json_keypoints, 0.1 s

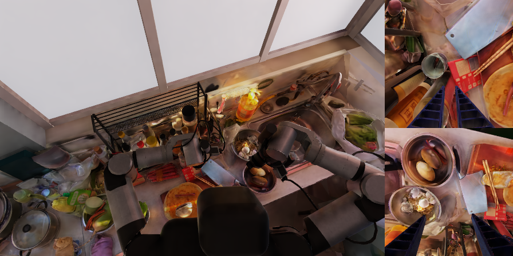R 321 -231 289, 0 0 -100, -50 86 0, 69. L 395 25 175, 19 -15 -97, -98 -10 -18, 18. Camera 40 55 1202, 46 -1 -89, -5 -100 -2
{"right": {"points": [321.3, -231.5, 409.1, 343.7, -269.5, 288.9, 299.0, -192.6, 289.2]}, "left": {"points": [371.9, 42.7, 291.1, 376.1, 22.9, 171.3, 413.3, 26.8, 178.0]}}

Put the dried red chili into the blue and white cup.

{"right": {"points": [321.4, -231.5, 409.1, 344.1, -270.0, 288.9, 298.9, -192.1, 289.2]}, "left": {"points": [369.5, 43.2, 291.1, 373.2, 22.6, 171.4, 410.6, 26.8, 177.9]}}
